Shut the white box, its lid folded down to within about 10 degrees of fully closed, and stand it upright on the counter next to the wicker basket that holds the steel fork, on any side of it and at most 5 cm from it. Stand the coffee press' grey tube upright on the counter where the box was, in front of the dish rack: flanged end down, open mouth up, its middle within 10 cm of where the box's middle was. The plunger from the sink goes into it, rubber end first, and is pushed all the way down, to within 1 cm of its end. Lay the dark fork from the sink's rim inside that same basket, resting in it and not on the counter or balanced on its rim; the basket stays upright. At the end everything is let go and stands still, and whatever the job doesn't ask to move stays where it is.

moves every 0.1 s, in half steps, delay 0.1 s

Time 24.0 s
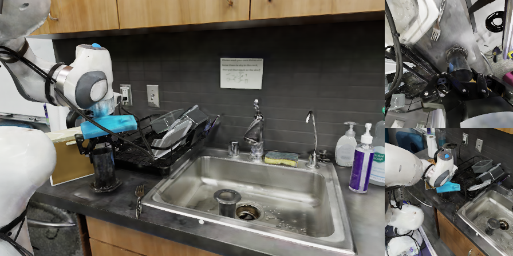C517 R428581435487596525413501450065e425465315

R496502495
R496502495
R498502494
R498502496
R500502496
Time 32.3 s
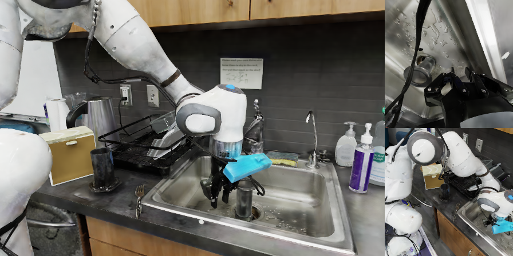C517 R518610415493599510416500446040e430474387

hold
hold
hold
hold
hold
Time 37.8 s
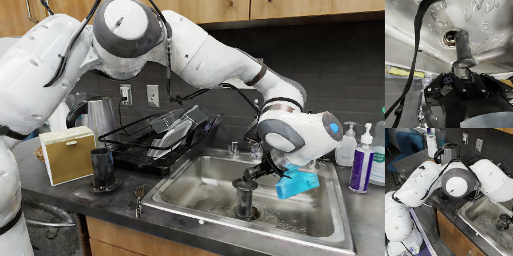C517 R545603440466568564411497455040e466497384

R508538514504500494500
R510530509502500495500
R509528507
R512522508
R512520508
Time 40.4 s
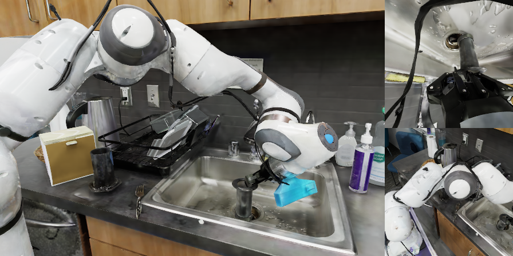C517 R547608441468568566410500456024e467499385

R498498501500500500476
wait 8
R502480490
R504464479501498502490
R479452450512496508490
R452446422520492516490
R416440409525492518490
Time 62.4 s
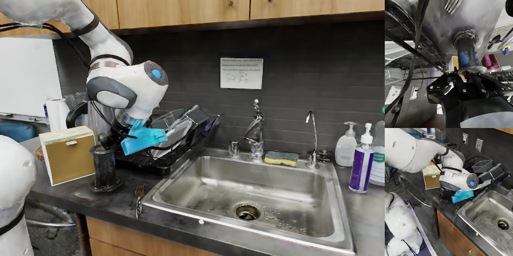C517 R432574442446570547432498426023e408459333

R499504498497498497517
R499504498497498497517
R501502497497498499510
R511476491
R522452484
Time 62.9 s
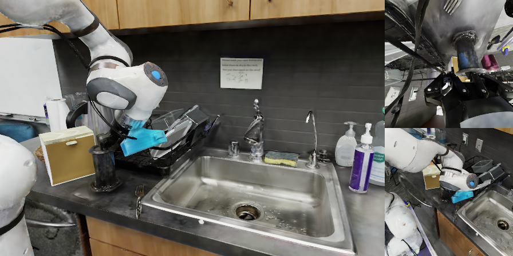C517 R432575442446570547433497426040e408459333

R536428472495500498500
R545404462492502497500
R559424445473516492500
R569454432455526486500
R571506422437540479500
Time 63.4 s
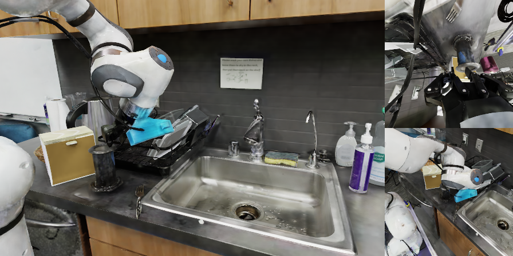C517 R441567436451576542430495429040e404460330

R571546420426548473500
R570576423420558464500
R573594426421562457500
R565600433431562455500
R558598441440558456500
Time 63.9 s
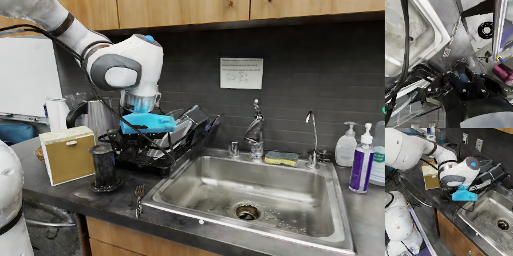C517 R452580423478597513410485459040e399460333

R546576455456548462500
R539556464468538470500
R530528479481526480500
R527510487487518486500
R522498491494512490500
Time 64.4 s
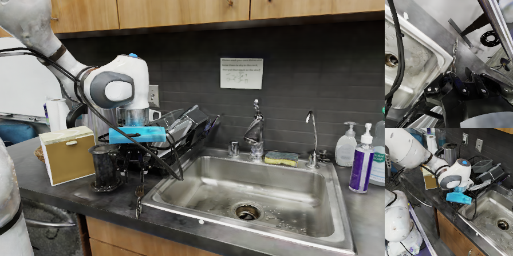C517 R456592417494600497402493479040e399459342

R519494494496510491500
R517492495496508491500
R517492495496508491500
R514492496497506493500
R510492498
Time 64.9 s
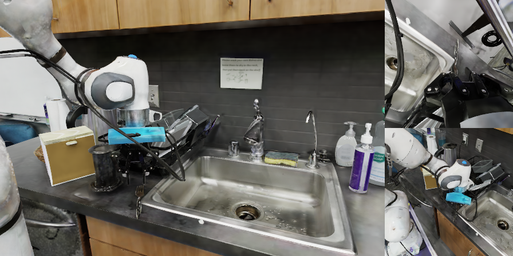C517 R458592416497600495402496483040e399459342

R506492500
R504492500
R501494502
R500496500
hold
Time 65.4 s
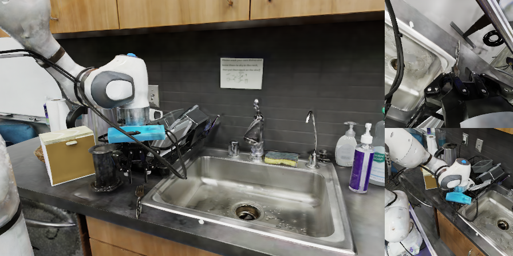C517 R459591417499600495401498484040e399459343

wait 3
R497524497
R498548494
R497568493
R497584493
R498574494
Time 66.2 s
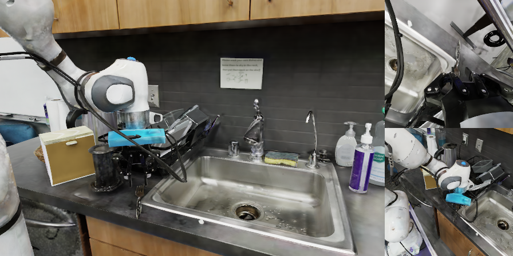C517 R459596416498600495401498483040e401459345

R497560497
R498544501
R501532502
R500524500
R500518500
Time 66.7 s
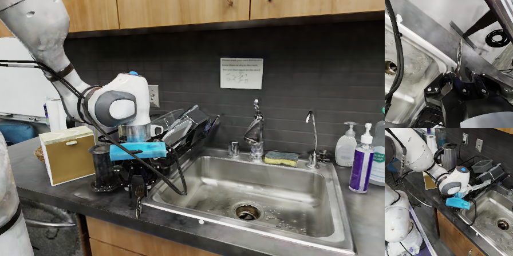C517 R458603415497600494402496483040e407459349

R500514500
R500512500
R500512500
R499512498
R498510496
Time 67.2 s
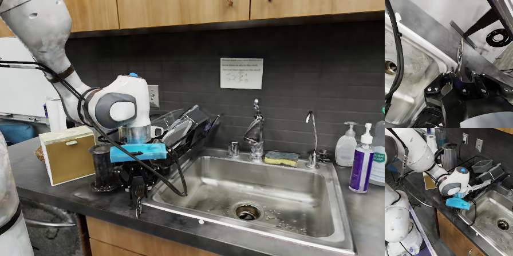C517 R458604416498600495401497483040e408459350

R499506498
hold
hold
hold
R499500498501500502460
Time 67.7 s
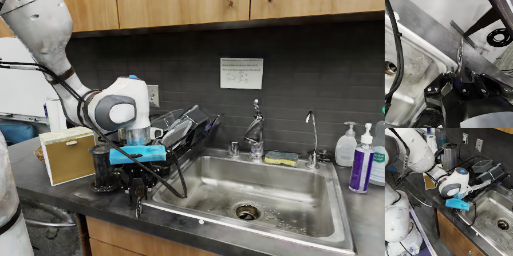C517 R458605416498600495401497483040e408459351

R499500498501500502460
R499500498499500503463
R494502496499500503473
R492502497497500503483
R492502497497500503491
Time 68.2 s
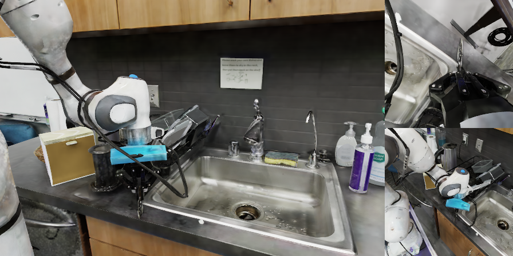C517 R459605416499600496401498484010e408459351

R492502497497500503491
R492502497497500503491
R492502497
R492502497
R492502497
R495502498
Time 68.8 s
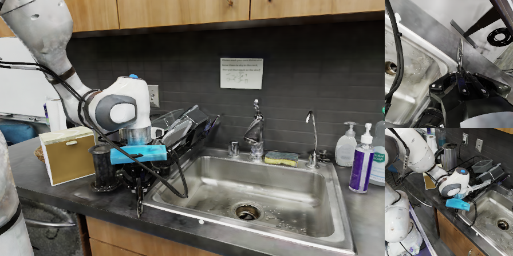C517 R459605416498600495401498484010e408459351

R495502498
R495502498
R495502498
R496502500
R496502500
R496502500
R496502500
R496502500
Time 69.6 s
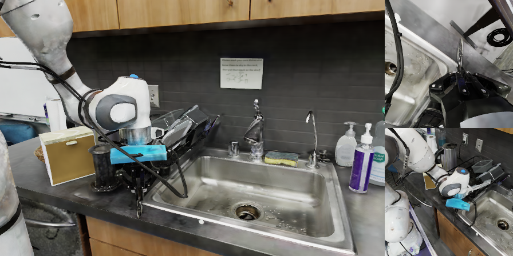C517 R459605415498600495401497484010e408459351

R496502500
R496502500
R496502502
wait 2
R498476501
R499452503
R492404512
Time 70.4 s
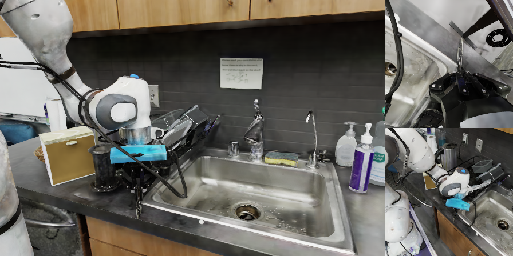C517 R457604414496600493401495484010e406459349

R492358527505498496491
R484320546508498492491
R475300554510496492491
R453308563511496489491
R438324569509498490491
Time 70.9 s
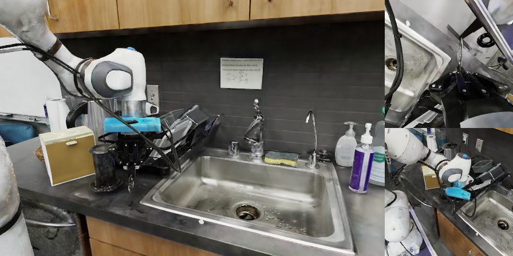C517 R452580420495599490402493482010e395460340

R412358580508498488491
R394384588506498489491
R378410597503496488491
R370426603503496488491
R363440608504496490491e510494520
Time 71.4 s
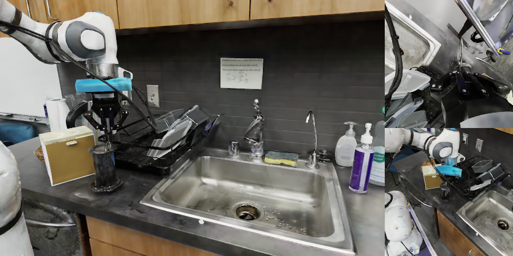C517 R432562433502600490402500478009e388462334

R360450611504498490491e524490537
R358462612503498492491
R360468615501498491491
R362474616501496491491
R362476621501496491491
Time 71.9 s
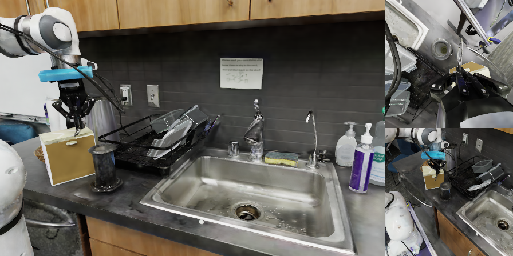C517 R403557449509599490403506475009e391461341

R361478624501496491491
R360480626501496493491
R360486631502498495491
R359492635504498498491
R359504640506500500491
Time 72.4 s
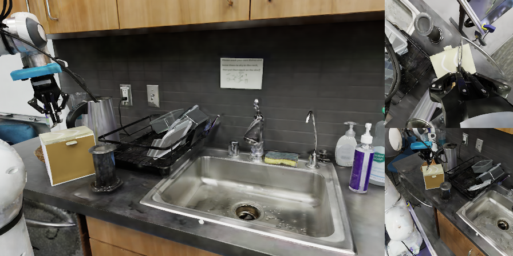C517 R377557466519598491406516470009e402463363

R357514645507502501491
R374534640511504500491
R394550636515504500491
R428566623522506500491
R455572614527506497491
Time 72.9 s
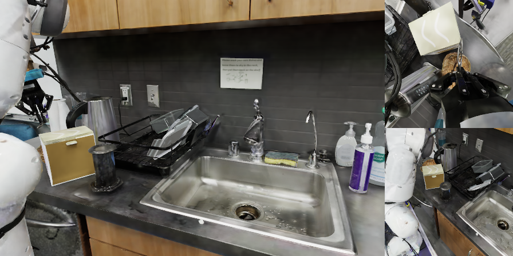C517 R355565486522597497407520469009e410474391

R472556599530504498491
R481540584529504501491
R487512562522502501491
R493490546518502501491
R496478536513500501491
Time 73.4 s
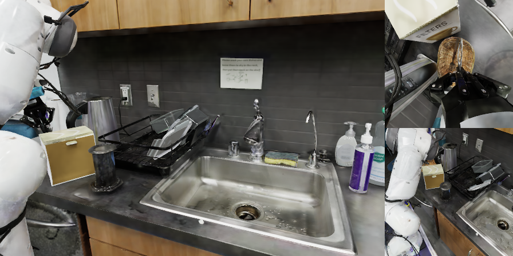C517 R352577495524597506407524473009e408481400

R495474535513500501491
R496476532512500502491
R497478529512500502491
R499480524510500502491
R500486515507500501491
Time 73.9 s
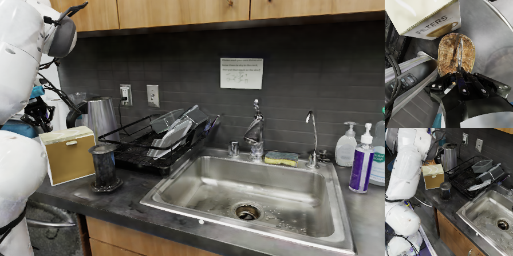C517 R351575499522597509407524474009e408481400

R502490506
R504494500
R503496497
R502498495
R502502495
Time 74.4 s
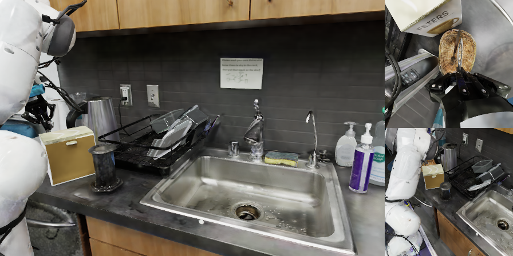C517 R352573500522597511406525475009e408481400

R502504495
R502504495
R502504495
R502502495
hold
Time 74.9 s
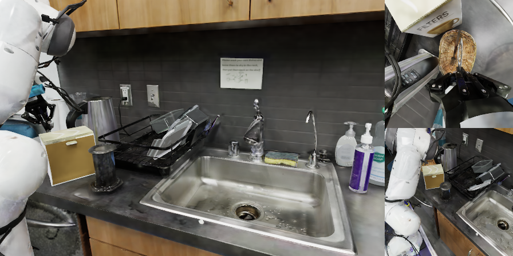C517 R352574500523597511407525474009e408481399

hold
hold
hold
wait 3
R499524498
R499548498
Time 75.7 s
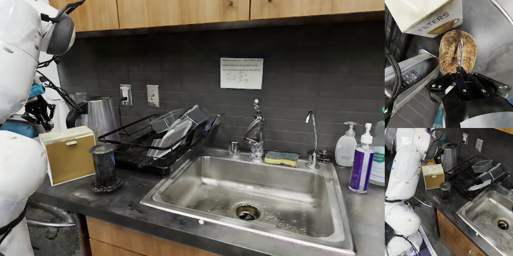C517 R352574499523597511407525474009e408481400

R499578498
R500602500
R495606504
R492600506
R488580507
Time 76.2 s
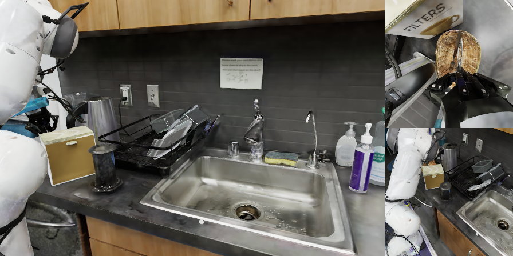C517 R354589498522597511406524475009e409483402

R486560508
R487536510
R487520510
R487512510
R488508512
